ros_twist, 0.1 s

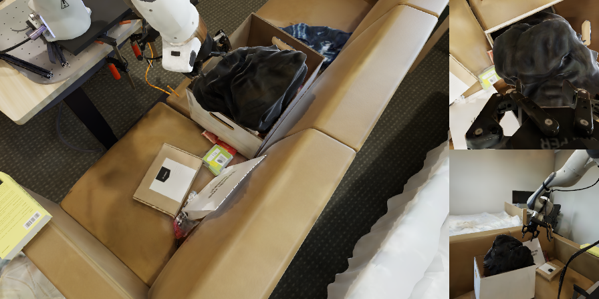R 574 66 430, 7 42 -91, 41 82 40, 69. Camera 920 -367 1029, -26 37 -89, 81 58 0

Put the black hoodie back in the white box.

twist: {linear: {x: 0.000, y: 0.000, z: 0.000}, angular: {x: 0.00, y: 0.00, z: 0.00}}
gripper: {position: 0.070}
